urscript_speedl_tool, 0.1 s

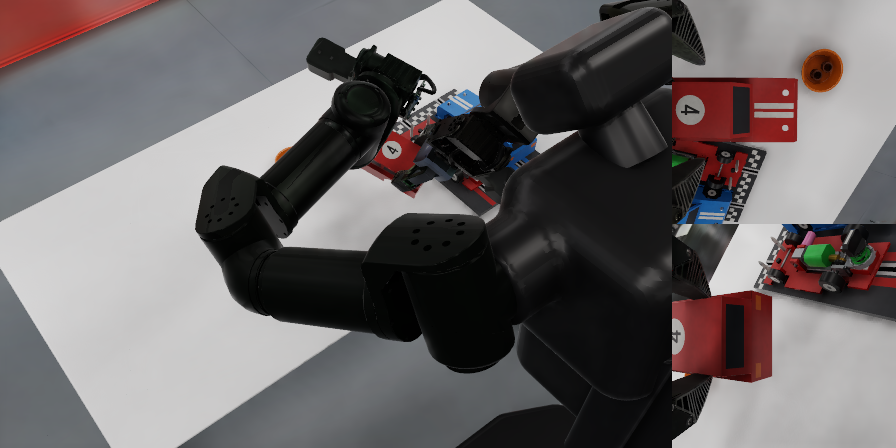R 110 1049 979, -37 74 56, -52 33 -79, 64. L 60 987 987, -3 90 44, 51 -37 77, 84. Camera 1170, -1 78 62, 100 1 0

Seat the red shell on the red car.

speedl(in_tool([0.045, -0.113, -0.035, -0.18, 0.15, 0.37]), a=5) # right
rq_move(116) # right
speedl(in_tool([0.000, 0.002, -0.006, 0.00, 0.00, 0.00]), a=5) # left
rq_move(30) # left
